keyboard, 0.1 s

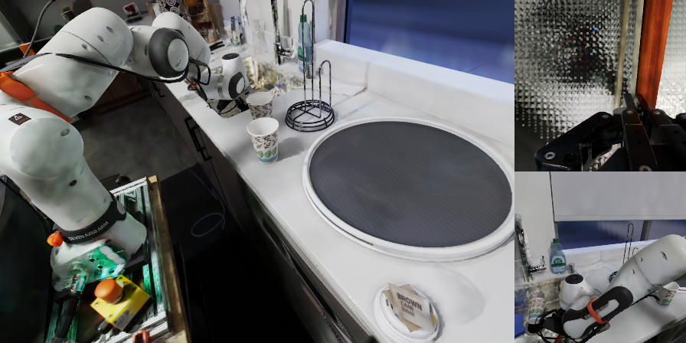R -144 646 1053, 4 99 16, 20 -17 97, 3. Camera 676, -11 67 73, 99 16 0

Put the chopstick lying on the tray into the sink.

> z22
